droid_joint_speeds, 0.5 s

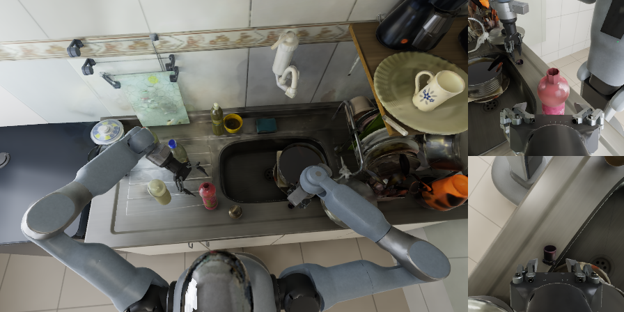R joints -112 -11 82 122 6 -2 -83, 327 -319 202, 0 1 -100, 80 60 1, 56. L joints 109 51 -66 -88 -80 -19 78, 384 78 336, -40 -65 -64, -85 53 -1, 95. Camera 70 -37 1266, 43 -2 -90, -7 -100 -1

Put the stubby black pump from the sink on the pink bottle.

[0.04, -0.06, -0.27, 0.00, -0.08, 0.01, 0.22, 0.50, 0.05, 0.05, 0.01, -0.17, 0.06, 0.00, -0.24, 0.07]
